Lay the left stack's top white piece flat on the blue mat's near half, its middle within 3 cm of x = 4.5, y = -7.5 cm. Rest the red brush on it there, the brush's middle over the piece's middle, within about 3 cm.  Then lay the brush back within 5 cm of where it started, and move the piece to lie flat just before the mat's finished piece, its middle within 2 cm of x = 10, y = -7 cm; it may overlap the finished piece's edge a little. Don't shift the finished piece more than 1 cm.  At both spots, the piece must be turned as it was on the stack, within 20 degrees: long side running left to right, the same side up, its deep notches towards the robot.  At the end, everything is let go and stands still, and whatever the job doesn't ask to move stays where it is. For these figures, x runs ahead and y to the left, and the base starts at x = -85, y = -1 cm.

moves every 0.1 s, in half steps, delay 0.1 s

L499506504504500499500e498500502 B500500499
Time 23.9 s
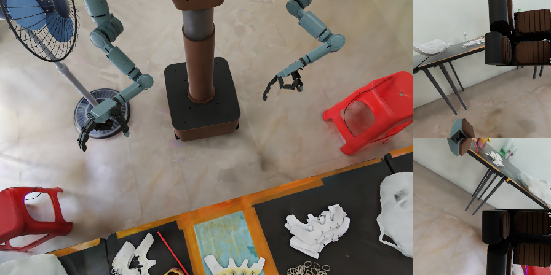C570 R404735335536572440590490542145e394702432 L597753395547545424413508451147e599707480 E500539

L498524520514498492500e495502507
L495540536525496486500e485504514
L496552552534494482500e479504516
L504558566539492477500e472504519
L514556576542486469500e469504523
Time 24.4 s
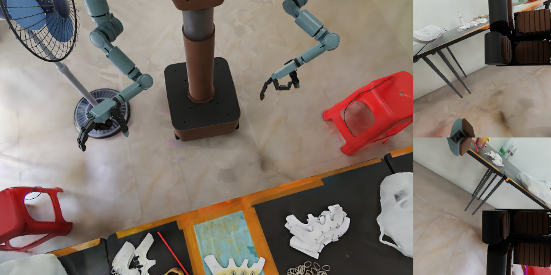C570 R404735335536572440590490542145e394702432 L596763406557556440418532452147e594707483 E500539

L524546580543480465500e465502526
L531532583541476463500e463502526
L540516581536472460500e462500528
L543500573528468460500e464498528
L542490567523468462500e467498526
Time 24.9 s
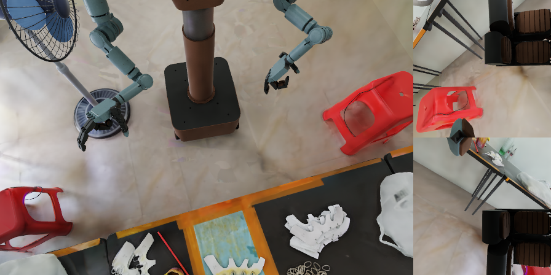C570 R404735335536572440590490542145e394702432 L604770426584548476447571454146e585708488 E500539

L542482561519470465500e472496521
L534478547511474472500e476496518
L524480535508480479500e483496513
L514490521504488489500e490498508
L507498507501496496500e497500504
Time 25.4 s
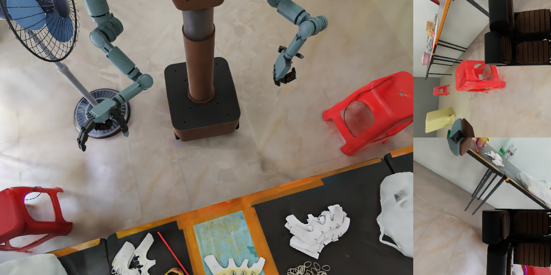C570 R404735335536572440590490542145e394702432 L613766439597525505479587456146e578707493 E500539

hold
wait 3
L504502503502502498500e502500502
L506502509507512493500e507500507
L513504519512524490500e513498517
L519508530519534487500e518498522
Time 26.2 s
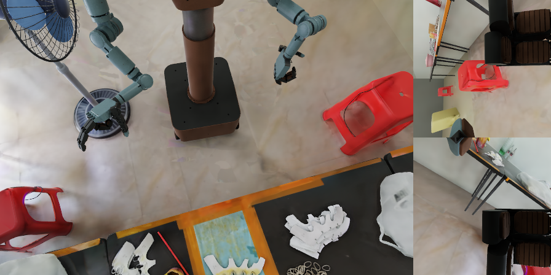C570 R404735335536572440590490542145e394702432 L614766441598521500481590460146e579707494 E500539

L526510537526544482500e525496527
L532508545530554479500e532494534
L538504550537564476500e539492540
L541502554543570476500e545488541
L544498557549574475500e551484544
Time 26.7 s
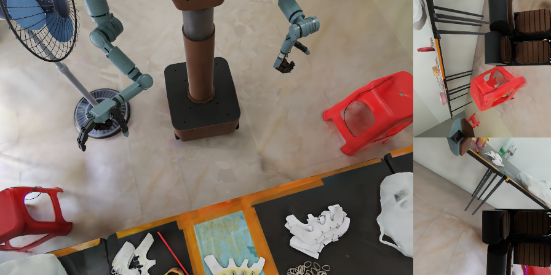C570 R404735335536572440590490542145e394702432 L622768452589510455487599496146e587705503 E500539

L546492557553578475500e553480544
L548486558558582474500e556474547
L548482558562584471500e563470544
L547478555566584472500e566464541
L547470555569582470500e566460539
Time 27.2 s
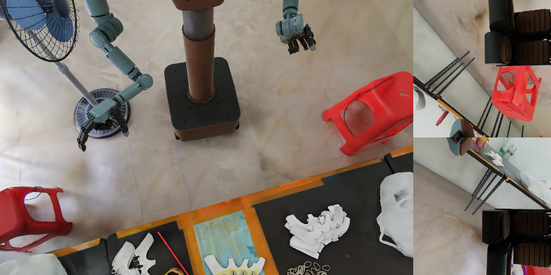C570 R404735335536572440590490542145e394702432 L635765468537533413530584545146e602699514 E500539

L545464553569582468500e569454535
L540462548569578468500e568450529
L537456543567574468500e565448522
L533452541565572467500e566444516
L530452538561568467500e563444510
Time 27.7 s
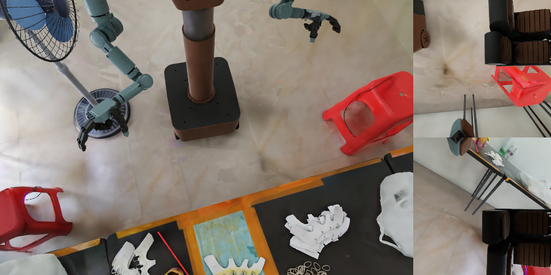C570 R404735335536572440590490542145e394702432 L645755481496582442584534542146e620686522 E500539

L524450533557566468500e558444505
L520450526550560471500e555446500
L516454523544552474500e545450496
L512456521537548474500e540454493
L507460516531542477500e534460490
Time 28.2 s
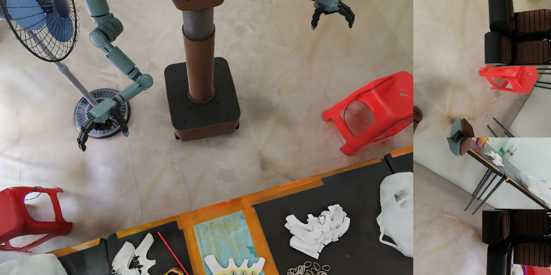C570 R404735335536572440590490542145e394702432 L651742489503599490600496494146e634672523 E500539

L504466513526536482500e528466489
L502472509521528488500e524472490
L503480507514520490500e516480493
L502488502507512495500e509490496
Le503496496
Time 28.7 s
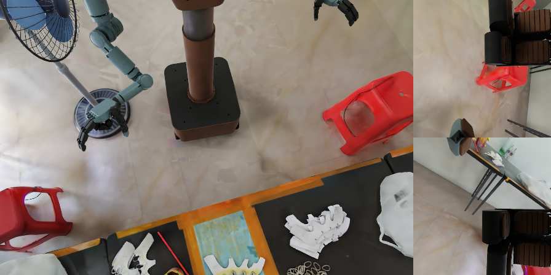C570 R404735335536572440590490542145e394702432 L652734492517598508593486466146e641665521 E500539

hold
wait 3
B505500496
B510501492
B515501489
B518502487
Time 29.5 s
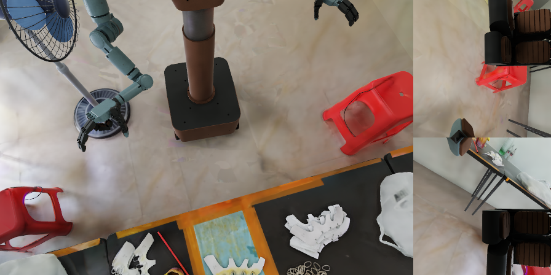C570 R404735335535572440590490541145e394702431 L652734491517598508593487465146e642664519 E500539

B519502486
B519503486
B518503486
B518503486
B518502486
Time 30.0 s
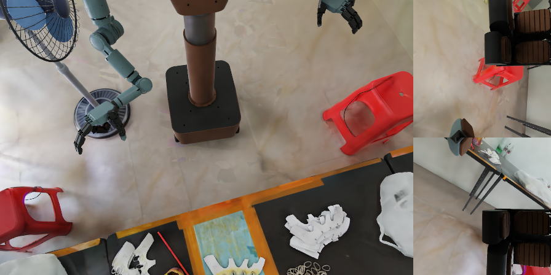C570 R401735331534572439592490539145e394702428 L654734480517598507591487462146e645664509 E500539

B518502485
B519502486
B519502485
B519503486
B518503486
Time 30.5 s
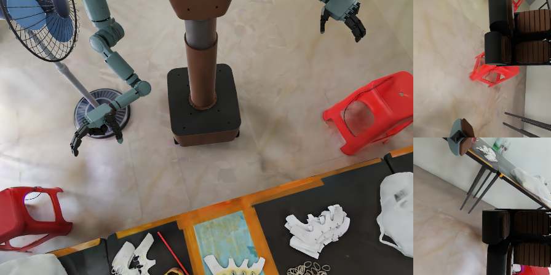C570 R398735328531572438593490535145e394702425 L656734467518598507590487458146e648664497 E500539

B518503485
B518503485
B518502485
B519502486
B519502486
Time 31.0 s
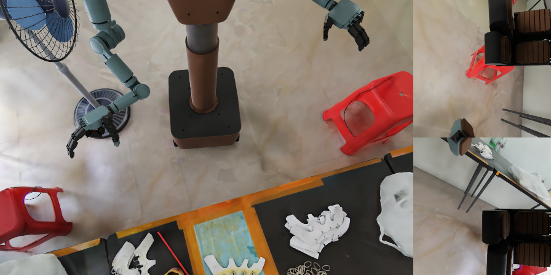C570 R395735326529572437594490532145e395702423 L658734456518598506588487455146e650664485 E500539

B519502486
B518502486
B518502486
B518502486
B518502485
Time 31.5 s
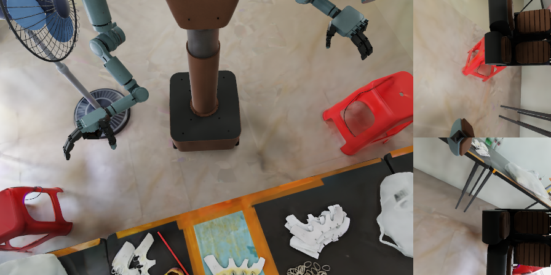C570 R392735324527572436595490529145e395702421 L659734446518598505587487453146e652664475 E500539

B519502486
B519502485
B519501486
B519501486
B518501485
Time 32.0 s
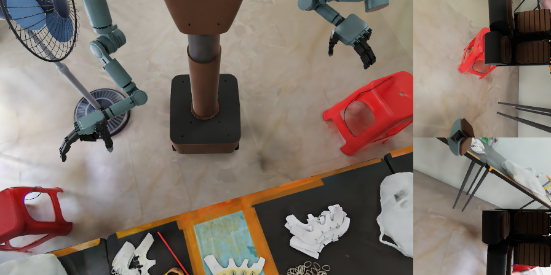C570 R389735321525572435596490525145e395702418 L660734433518598505585487449146e655664463 E500539

B518501485
B518501485
B518501486
B519501486
B519501486
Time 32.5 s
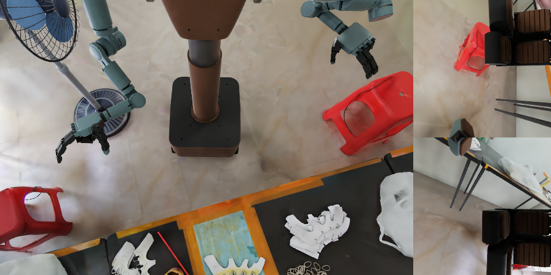C570 R386735319523572434597490522145e395702416 L660734422518598504584487447146e656664452 E500539

B519501486
B519501485
B519501485
B519501486
B518501486
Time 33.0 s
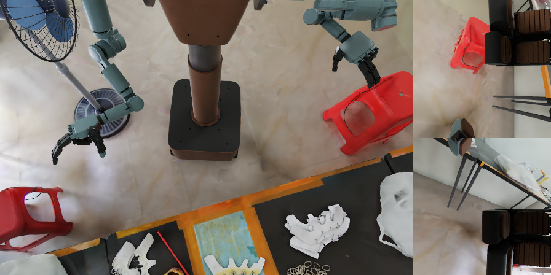C570 R382735317520572434598490519145e395702413 L660734409519598503581487444146e657664440 E500539

B518501486
B518501486
B519501485
B519501485
B519502486
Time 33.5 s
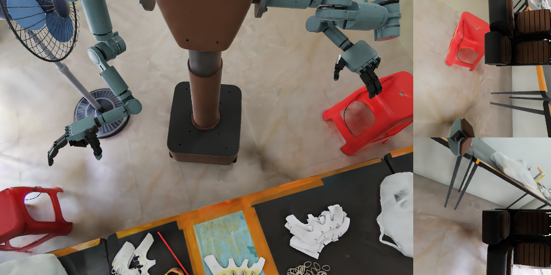C570 R379735315518572433598490516145e395702411 L660734399519598503580487441146e657664430 E500539

B519502486
B518502486
B518501486
B518501485
B519501485
